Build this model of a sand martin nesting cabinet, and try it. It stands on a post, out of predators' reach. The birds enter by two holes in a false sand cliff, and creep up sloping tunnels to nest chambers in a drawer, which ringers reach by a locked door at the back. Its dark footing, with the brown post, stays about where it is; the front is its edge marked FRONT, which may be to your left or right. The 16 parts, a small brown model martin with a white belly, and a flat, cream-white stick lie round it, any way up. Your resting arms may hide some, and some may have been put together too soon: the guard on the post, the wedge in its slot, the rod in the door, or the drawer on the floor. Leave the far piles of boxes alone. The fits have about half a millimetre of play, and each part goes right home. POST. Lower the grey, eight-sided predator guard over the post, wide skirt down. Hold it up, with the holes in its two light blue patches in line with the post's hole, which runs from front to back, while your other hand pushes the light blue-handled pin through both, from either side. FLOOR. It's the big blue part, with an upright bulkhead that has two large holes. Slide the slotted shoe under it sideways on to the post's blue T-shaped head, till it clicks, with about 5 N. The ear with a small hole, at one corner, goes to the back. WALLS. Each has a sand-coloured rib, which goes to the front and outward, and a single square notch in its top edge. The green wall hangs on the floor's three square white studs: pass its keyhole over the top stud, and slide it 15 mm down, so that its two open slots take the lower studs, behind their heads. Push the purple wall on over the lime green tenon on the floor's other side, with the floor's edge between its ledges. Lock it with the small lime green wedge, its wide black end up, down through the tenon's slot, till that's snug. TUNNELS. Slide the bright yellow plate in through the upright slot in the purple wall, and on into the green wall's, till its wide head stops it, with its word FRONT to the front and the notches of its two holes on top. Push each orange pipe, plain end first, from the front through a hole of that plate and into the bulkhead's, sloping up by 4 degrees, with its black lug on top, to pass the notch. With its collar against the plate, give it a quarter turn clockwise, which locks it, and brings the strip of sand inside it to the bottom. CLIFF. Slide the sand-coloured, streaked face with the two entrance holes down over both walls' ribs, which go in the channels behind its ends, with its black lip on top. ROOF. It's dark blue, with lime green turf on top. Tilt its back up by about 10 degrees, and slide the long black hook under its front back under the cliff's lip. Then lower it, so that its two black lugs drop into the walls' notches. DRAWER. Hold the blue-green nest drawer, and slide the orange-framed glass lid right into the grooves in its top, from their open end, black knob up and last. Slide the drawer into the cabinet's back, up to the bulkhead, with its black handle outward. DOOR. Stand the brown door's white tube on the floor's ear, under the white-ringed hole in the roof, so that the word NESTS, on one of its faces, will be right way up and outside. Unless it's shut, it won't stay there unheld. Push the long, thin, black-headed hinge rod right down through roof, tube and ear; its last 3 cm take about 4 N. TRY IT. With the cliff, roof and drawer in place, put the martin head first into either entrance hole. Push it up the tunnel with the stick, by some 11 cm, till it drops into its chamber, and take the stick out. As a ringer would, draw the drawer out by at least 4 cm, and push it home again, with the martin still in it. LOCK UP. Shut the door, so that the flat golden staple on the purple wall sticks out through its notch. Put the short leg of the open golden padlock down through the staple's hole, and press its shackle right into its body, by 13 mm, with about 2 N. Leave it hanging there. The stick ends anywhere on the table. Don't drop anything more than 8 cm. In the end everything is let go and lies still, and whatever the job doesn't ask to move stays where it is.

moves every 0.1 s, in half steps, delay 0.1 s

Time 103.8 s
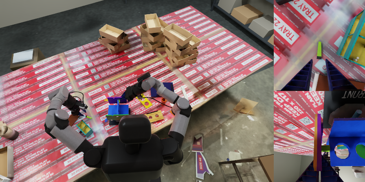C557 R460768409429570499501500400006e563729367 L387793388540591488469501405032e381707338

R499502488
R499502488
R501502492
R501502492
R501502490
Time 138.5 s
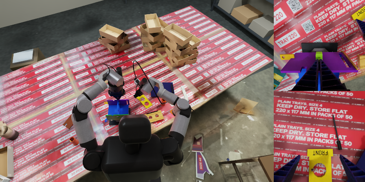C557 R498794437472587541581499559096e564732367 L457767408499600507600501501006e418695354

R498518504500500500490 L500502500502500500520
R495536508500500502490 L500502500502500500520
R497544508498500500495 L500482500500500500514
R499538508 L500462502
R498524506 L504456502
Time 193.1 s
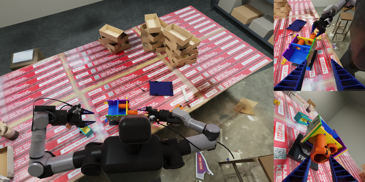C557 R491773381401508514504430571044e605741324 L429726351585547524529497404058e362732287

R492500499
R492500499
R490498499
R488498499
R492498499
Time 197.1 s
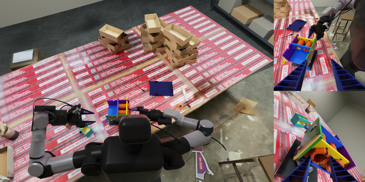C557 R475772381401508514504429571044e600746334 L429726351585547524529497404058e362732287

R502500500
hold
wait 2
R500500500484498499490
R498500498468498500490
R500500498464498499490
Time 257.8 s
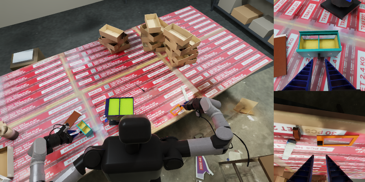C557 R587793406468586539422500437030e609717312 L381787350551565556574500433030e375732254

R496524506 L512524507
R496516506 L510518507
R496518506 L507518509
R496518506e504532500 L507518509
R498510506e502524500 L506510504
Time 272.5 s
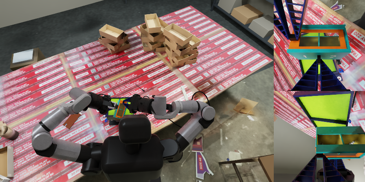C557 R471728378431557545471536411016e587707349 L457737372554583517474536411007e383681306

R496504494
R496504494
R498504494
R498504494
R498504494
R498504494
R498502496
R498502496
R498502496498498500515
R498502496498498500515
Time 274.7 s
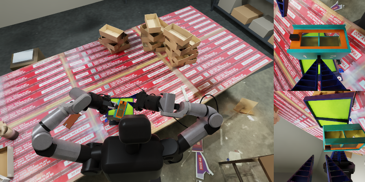C557 R480721380430555545469533411030e595706339 L456736372554582517474536410007e382682306

R535504567492512505500 L453482541487488481494
R523504542494508504500 L470488528493492487494
R519520537492508499500 L466490526495492488494
R523538546490510495500 L454490529493490483494
R528546554488512495500 L443490538491488481494
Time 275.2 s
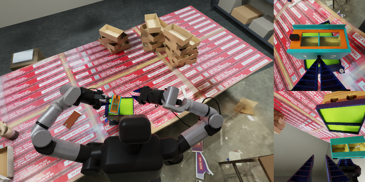C557 R487724393433557547462527412030e596709339 L446733380563576515485531406007e379686309

R518530533492506497500 L462492525493492487494
R516536531492506495500 L460496525497490490494
R517550537490508493500 L450498529499490488494
R521560542489510491500 L439500534497488486494
R514540529492506495500 L458498523497492490494
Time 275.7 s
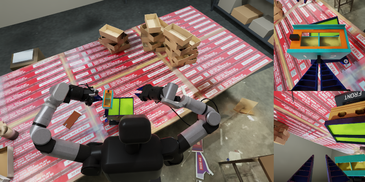C557 R492735403439564547456522413030e595712342 L434731387571568518497528404007e376690311

R512540529492506495500 L458504523499490492494
R514550535490508493500 L450508529503488492494
R517560539488510493500 L440512532503486492494
R512540527492508495500 L460506521500490494494e502500504
R512542527490506495500e489522519 L464516522500492498494e504498506
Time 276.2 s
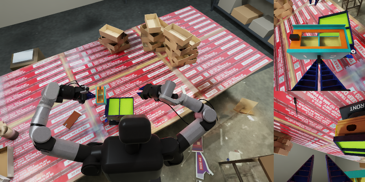C557 R495747411446571545452518414030e592716346 L422733394573563525508528404007e375693312

R511550537490508495500e484528525 L456528527500490502494
R515558543488510495500 L448534530500488502494
R510540527492506495500 L467522520500492500494
R512540531494508498500 L475534508496496502494
R511548541492508497500 L476550504494498504494
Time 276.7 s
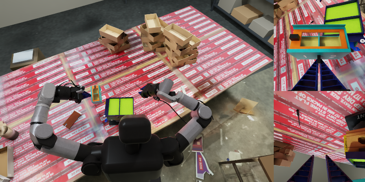C557 R498758419452576543447514416030e589721351 L412739399571564530514528405007e375694314

R515558545488510497500 L470562504492498503494
R512538531492508497500 L480542503494498502494
R512538533494508500500 L487542489490502501494
R511546543494510500500 L491552479488506501494
R515556549492512499500 L488564475484506499494
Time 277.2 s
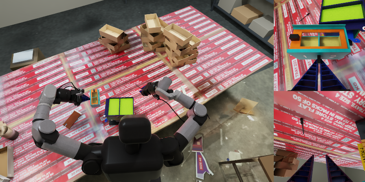C557 R501769429456580541441509420030e584726356 L407752399570567525513522403007e376695319

R510536533494508500500 L493542483488504499494
R514536533496508502500 L494540477488504497494
R515544543496510502500 L498546466486508495494
R519554545492512501500 L495554462482508495494
R514536533494508502500 L498536474488506495494
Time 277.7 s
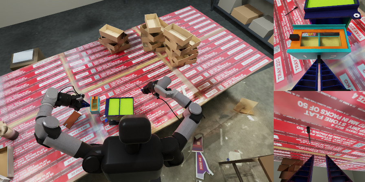C557 R504781439459582540435504424030e580731359 L405765391572568512508509401007e376698323

R514532525496508502500 L505522484492502497494
R510530523498508502500 L515512489496502498494
R511530519498506500500 L519510489496504496494
R509522517498504500500 L515510491
R509520515498504500500 L511508493
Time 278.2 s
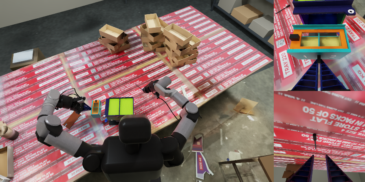C557 R507789446461583540430502428030e576734361 L407770388574566506505503400007e376700326

R507516511498504502500 L508506495498502498494
R505512508 L506504494
R503510508500502500500 L506504496
R502508506500504500500 L508502497498500500494
R504508506 L506504496
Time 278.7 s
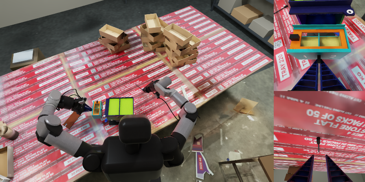C557 R508792448462583540428501430030e575736362 L408771387575566505505502400007e376700326

R504508506 L506504496
R504510506498502502500 L504504496498502500494
R500506502 L502502496
L502500500
hold
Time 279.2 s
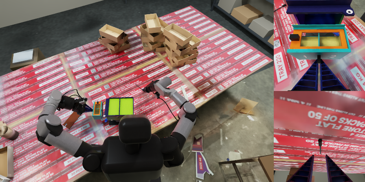C557 R509794449462583540427500431030e574737362 L409772386575566503504500400007e377700326

hold
L506500500
L510500501498502498494
L512500499
L510502501
L510502499498502498494
L510500499
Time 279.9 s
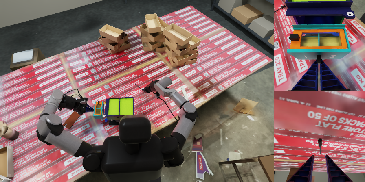C557 R509794449462583540427499431030e574737362 L412772386576565501503499400007e377700327

L510500501
L510500501
L510500501
L510500501
L512500501
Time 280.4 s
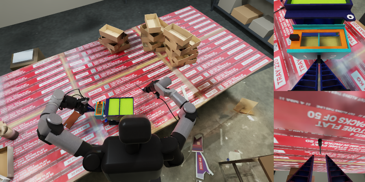C557 R509794449462583540427499431030e574737362 L414772386576565501503499400007e378699328

L510500499
L508500499
L506500498
L506500498
L508502499
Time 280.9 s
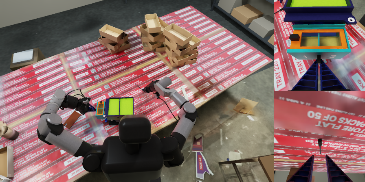C557 R509794449462583540427499431030e574737362 L416772386576565501502499400007e378699327

L510502501
L510502499
L506502498
L508500499
L510500499
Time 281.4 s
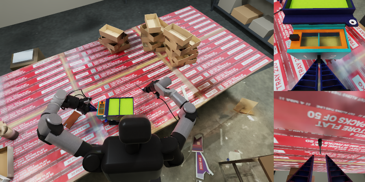C557 R509794449462583540427499431030e574737362 L417772386576565501502499400007e378699327

L510500499
L508500499
L510500499
L508502499
L508502499
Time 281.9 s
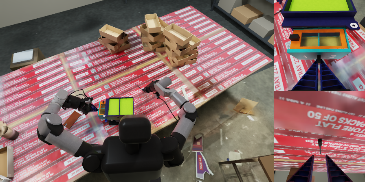C557 R509794449462583540427499431030e574737362 L420772386576565501503499400007e378698327

L510500501
L510500501
L506500498
L504498498
hold
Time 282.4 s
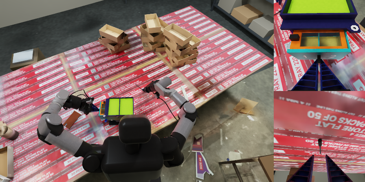C557 R509794449462583540427499431030e574737362 L421772386576565501502499400007e378698327

hold
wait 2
L516502501
L534502500
L544500499
L544498499
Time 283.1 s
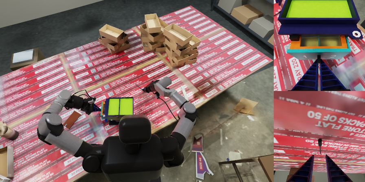C557 R509794449462583540427499431030e574737362 L425773386576565501503499400007e379697327

L540498499
L534498498
L528500500
L516500499
L512498499
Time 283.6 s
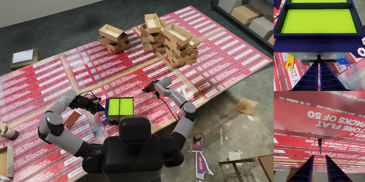C557 R509794449462583540427499431030e574737362 L434773386576565501503499400007e380695327

L514498501
L514500501
L514500501
L512500499
L512498499
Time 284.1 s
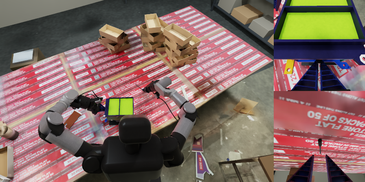C557 R509794449462583540427499431030e574737362 L436773386576565501503499400007e381695328

L512498501
L510500501
L506500500
hold
hold
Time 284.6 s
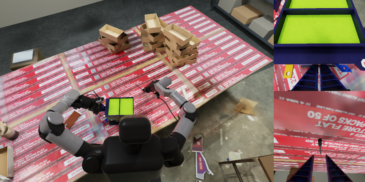C557 R509794449462583540427499431030e574737362 L438772386576565501502499400007e381694328

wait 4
L504500500
L506500500
L508500501
L510500501
L508498501
L500500500
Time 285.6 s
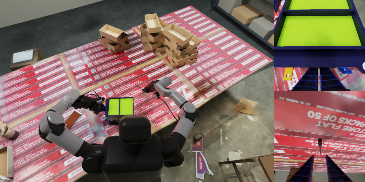C557 R509794449462583540427499431030e574737362 L439773387576565501503499400007e382694328

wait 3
L500500500500500500520
L500500500500500500520
L500500500500500500514
hold
hold
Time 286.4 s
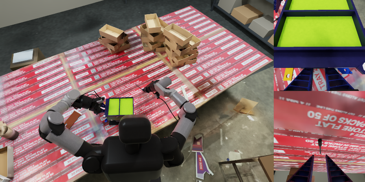C557 R509794449462583540427499431030e574737362 L439773387576565501503499400025e381694328

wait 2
L486488499
L472476500
L452466503502498500540
L438460502502496500540
L432484501502486496540
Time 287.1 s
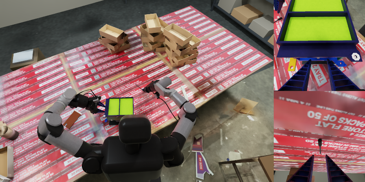C557 R509794449462583540427499431030e574737362 L433767386576564501503498400048e379695325

L430512501504476494534
L440522496504478494521
L446522494504478494508
L438524496505476492500
L446522494505478492500
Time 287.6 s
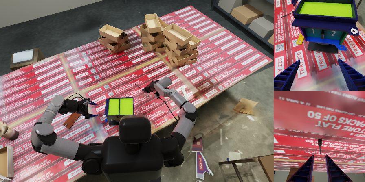C557 R509794449462583540427499431030e574737362 L416770385578560518521502402091e371701313

L444522496504478494500
L440522496505476492500
L444522496504478494500
L444520498504478494500
L438520500507476492500
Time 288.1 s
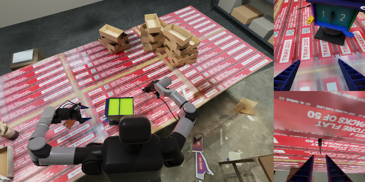C557 R509794449462583540427499431030e574737362 L402776384576555536541503409091e364714299

L442524498505478492500
L442524496504478494500
L436524496505474492500
L440524494504476494500
L440522496504478494500
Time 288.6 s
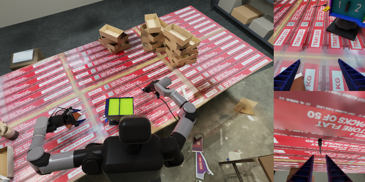C557 R509794449462583540427499431030e574737362 L386782383570548553559504419091e362724289

L434524495505476492500
L442524496502478494500
L442524496504478494500
L440522496505476492500
L442524494502478494500
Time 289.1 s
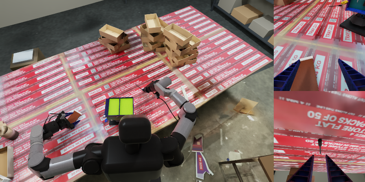C557 R509794449462583540427499431030e574737362 L371788382560542568574503433091e363731284

L468512498502488496500
L474510498502490496500
L470512498502488496500
L470514498502488498500
L476510498502490498500
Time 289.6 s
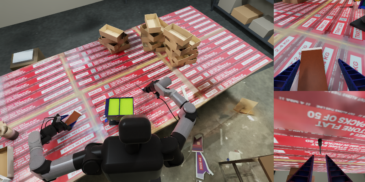C557 R509794449462583540427499431030e574737362 L363791381553538576582501442091e363736281

L482506499502492498500
L484506499
L486506499500496498500
L488506499500496498500
L490506497500496498500
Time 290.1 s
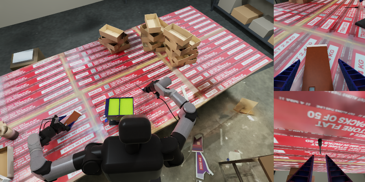C557 R509794449462583540427499431030e574737362 L358793381549537579585501447091e364739281

L490504499502496498500
L490504499502496498500
L494502500
hold
hold
